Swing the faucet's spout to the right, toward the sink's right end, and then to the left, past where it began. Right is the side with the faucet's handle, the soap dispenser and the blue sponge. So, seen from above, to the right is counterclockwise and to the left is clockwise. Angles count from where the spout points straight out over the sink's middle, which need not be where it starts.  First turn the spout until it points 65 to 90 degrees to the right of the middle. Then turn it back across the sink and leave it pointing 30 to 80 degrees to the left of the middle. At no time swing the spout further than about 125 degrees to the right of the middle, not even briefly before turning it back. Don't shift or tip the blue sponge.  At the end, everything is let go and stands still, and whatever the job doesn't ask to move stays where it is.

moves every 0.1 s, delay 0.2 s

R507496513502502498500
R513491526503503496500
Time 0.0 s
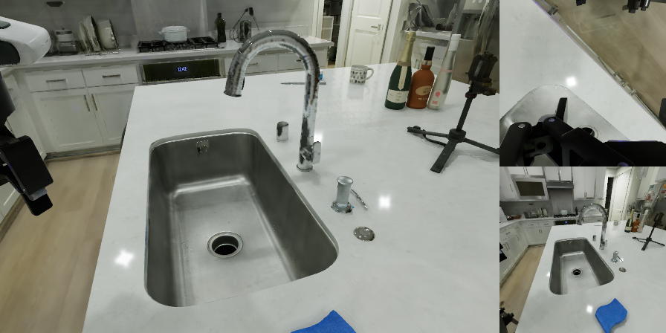C530 R426558326495599509414491550089e341494240

R515490530504504495500
R518487538504505495500
R520486543505506495500
R522484547506507495500
R517487537505505496500
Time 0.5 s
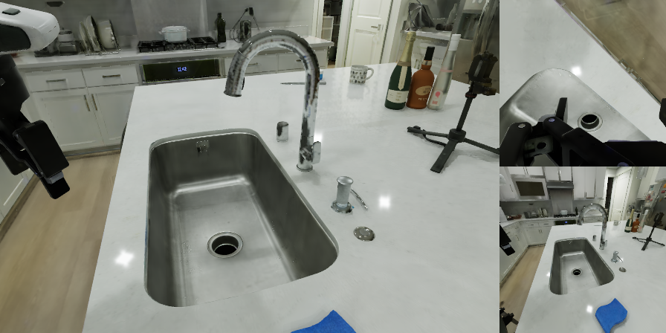C530 R431555334502599514415494553089e343493242

R518487538505505496500
R519487540505506496500
R521485545506507495500
R517488538505505496500
R518488540505505496500
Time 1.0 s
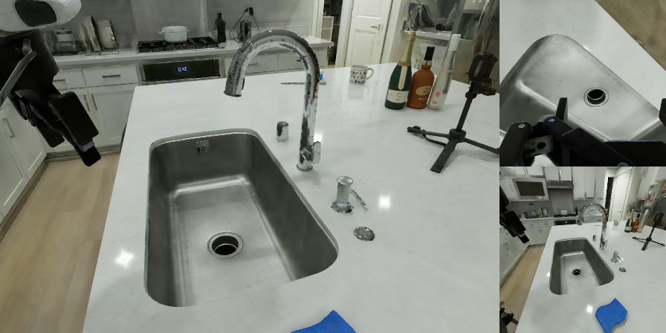C530 R438551347510598519418497558089e347490249

R519488542506506496500
R522486546507507495500
R517489538505505497500
R518489539505505496500
R520488541506506496500
